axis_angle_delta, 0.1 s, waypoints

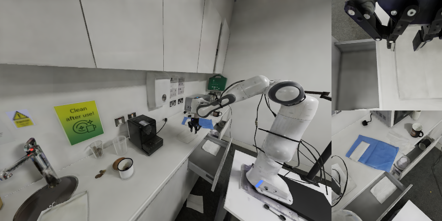R 517 18 90, -1 -1 -100, 99 -11 -1, 39. Camera 220 784 605, 61 -71 -35, -76 -65 0

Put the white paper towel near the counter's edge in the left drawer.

position: 0.2 -0.2 -3.5; rotation: 0.64 -0.63 0.44 0.8; gripper: 4.0
